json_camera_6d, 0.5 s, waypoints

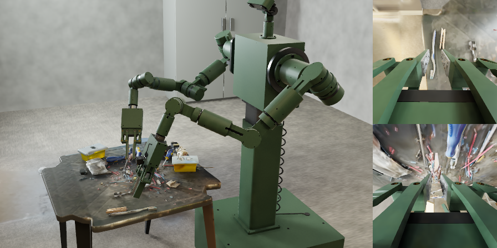R -246 138 1923, -1 95 -32, 100 0 -2, 19. L -182 247 1591, -40 90 17, -34 -32 89, 27. Camera 860, 0 -94 -34
{"right": {"position": [-0.246, 0.138, 1.923], "rotation": [0.016, 0.317, 0.948, 1.000, 0.002, -0.018], "gripper": 0.019}, "left": {"position": [-0.182, 0.247, 1.591], "rotation": [-0.852, -0.294, -0.432, -0.339, -0.319, 0.885], "gripper": 0.027}}

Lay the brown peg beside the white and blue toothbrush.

{"right": {"position": [-0.243, 0.092, 1.911], "rotation": [0.013, 0.322, 0.947, 1.000, 0.009, -0.017], "gripper": 0.012}, "left": {"position": [-0.181, 0.209, 1.588], "rotation": [-0.851, -0.297, -0.432, -0.337, -0.321, 0.885], "gripper": 0.028}}
